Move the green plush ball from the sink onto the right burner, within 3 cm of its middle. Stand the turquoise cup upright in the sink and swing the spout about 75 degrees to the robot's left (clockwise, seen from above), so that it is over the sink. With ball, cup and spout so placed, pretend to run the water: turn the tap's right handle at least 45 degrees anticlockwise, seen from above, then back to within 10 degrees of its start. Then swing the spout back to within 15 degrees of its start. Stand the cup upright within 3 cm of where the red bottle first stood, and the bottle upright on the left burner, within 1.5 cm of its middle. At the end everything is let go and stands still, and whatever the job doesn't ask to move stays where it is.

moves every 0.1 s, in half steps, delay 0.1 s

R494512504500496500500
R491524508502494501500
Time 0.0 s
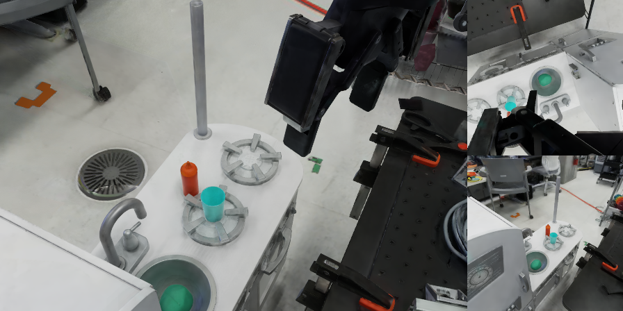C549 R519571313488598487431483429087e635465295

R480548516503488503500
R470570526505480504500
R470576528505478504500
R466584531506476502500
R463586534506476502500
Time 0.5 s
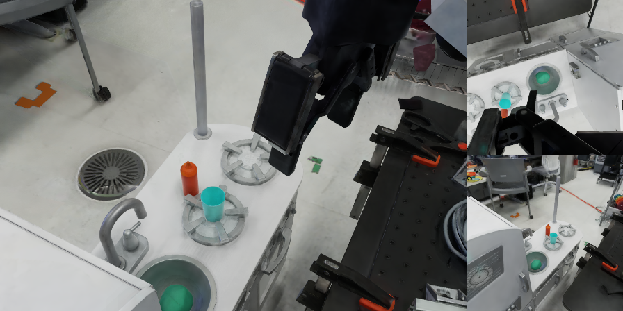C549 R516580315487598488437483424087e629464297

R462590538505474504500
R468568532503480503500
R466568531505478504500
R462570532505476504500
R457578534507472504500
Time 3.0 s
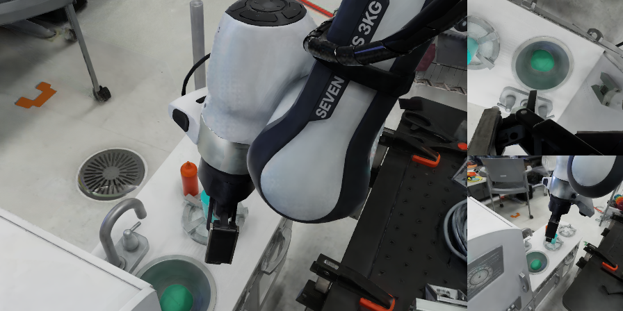C549 R492648333484598492503493400087e564492329

R466570527508474507500
R464576526508472507500
R462580525508470507500
R460588527510464508500
R458598526508472507493
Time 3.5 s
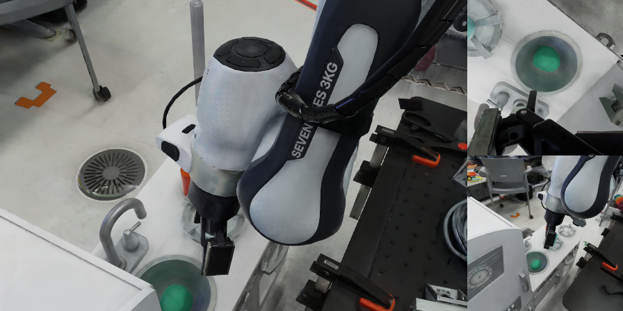C549 R487661336483598493521496402087e557505333

R458604526506478506493
R458606524504484506495
R464578520505488504500
R464578520505492504500
R462580519505494504500
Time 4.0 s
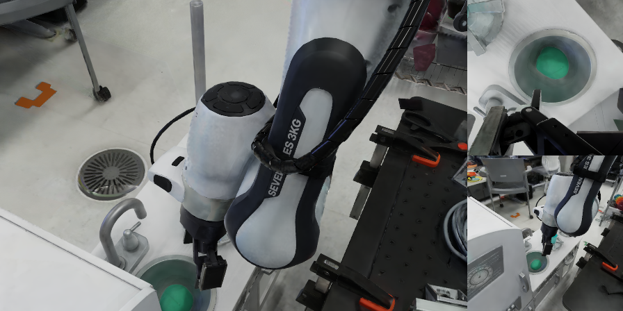C549 R483678338482598492528498404080e551520336

R462584519505494504500
R465586516505494504500
R468580513505494504500
R471570511505494504500
R473554512506494502500
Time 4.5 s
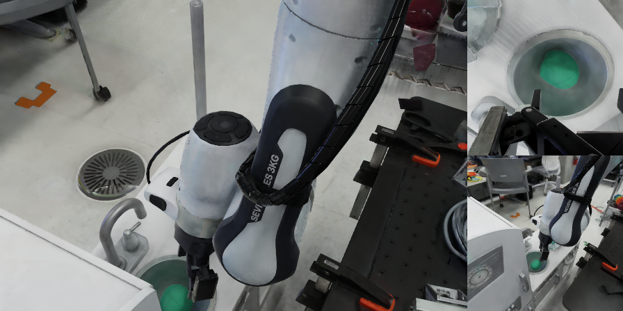C549 R480691339482598492529497404080e548533337

R473544510506496502500
R478536509506496502500
R480530508506494502500
R485526508506494502500
R487524508504494499500
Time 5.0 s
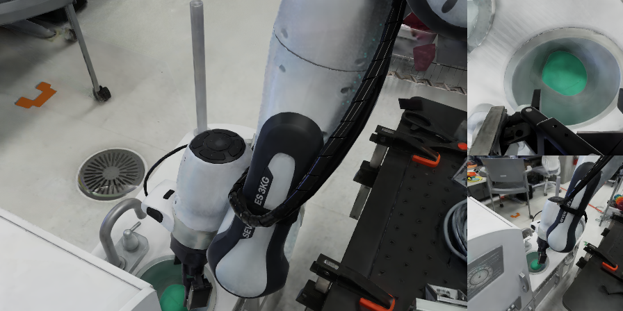C549 R477697339481598492529498404080e547541337

R489518509504494499500
R489520507504494499500
R491520508504494499500
R494516506504494499500
R494512506504494499500
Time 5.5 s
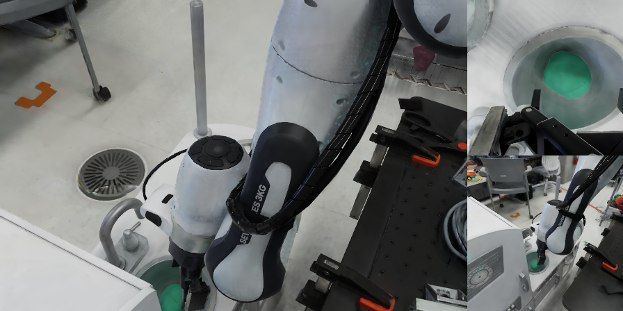C549 R476700339480598492529498404080e547544337

R494508504504494499500
R494504504504494499500
R496504505504494499500
R496502505504494499500
R496504505504496499500
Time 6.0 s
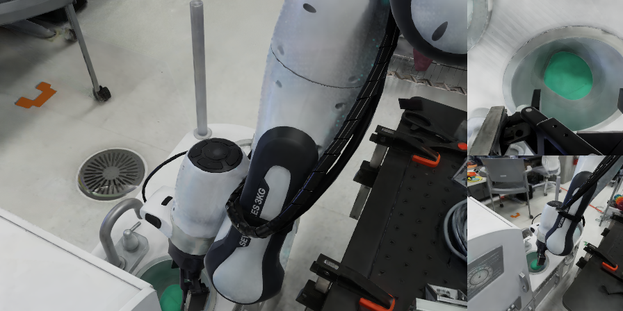C549 R476701339480598493529499404080e547545337

R499502504
hold
hold
hold
hold
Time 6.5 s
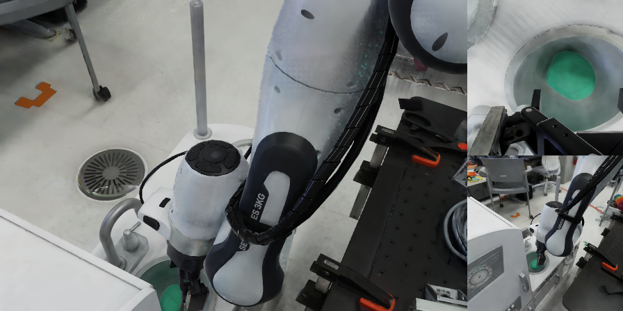C549 R475701340480598494531501405080e546546335

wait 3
R491518501
R484534503
R477554501
R475564500
R473564497
R477552499500500500500
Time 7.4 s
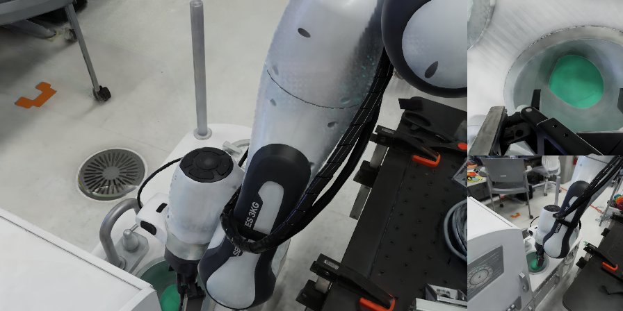C549 R474707340481598494531500405080e547551335

R480544497
R482536498
R485530499
R488526498
R490524499
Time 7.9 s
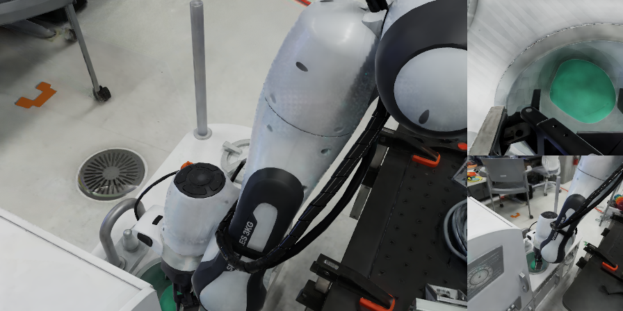C549 R472714340482598494531500405080e547560333

R495520496
R499516496
R501508496
R503502497
hold
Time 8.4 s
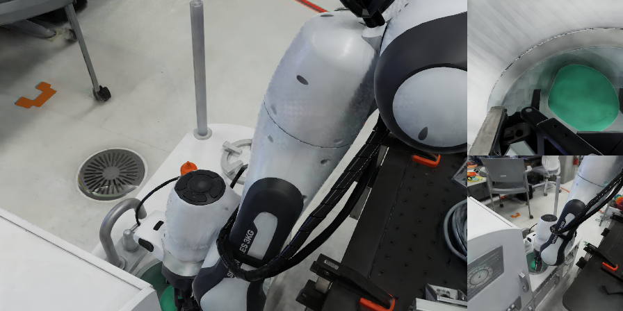C549 R472717339482598494531500405080e548563332

hold
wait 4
R500498500499502502460
R501498498499502502460
R503498499499502502460
R503498499499500502460
